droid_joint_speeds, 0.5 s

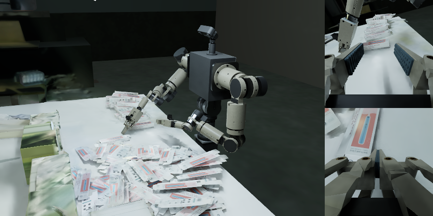R joints 142 -103 20 57 10 -63 -123, 572 -116 26, 65 17 -74, 24 -97 -1, 0. L joints -91 -85 143 -113 -43 41 52, 345 2 119, 17 -96 -24, -96 -11 -25, 53. Camera 944 1677 861, -32 -88 -34, -94 34 0

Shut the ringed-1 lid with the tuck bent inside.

[0.01, -0.10, -0.05, -0.12, -0.02, 0.02, 0.06, 1.00, 0.00, 0.00, 0.00, 0.00, 0.00, 0.00, 0.00, 0.29]
